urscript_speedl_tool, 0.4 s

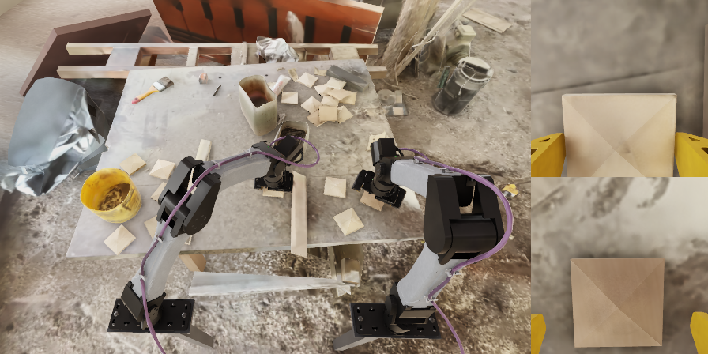R 331 807 473, 17 95 27, 86 -1 -51, 91. L 10 819 518, 3 95 31, 99 0 -12, 66. Camera 843, -2 83 56, 100 2 0

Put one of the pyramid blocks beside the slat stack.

speedl(in_tool([-0.002, 0.000, 0.003, 0.00, -0.01, 0.00]), a=5) # right
rq_move(5) # right
speedl(in_tool([-0.001, 0.000, 0.001, 0.01, -0.01, 0.00]), a=5) # left
rq_move(107) # left
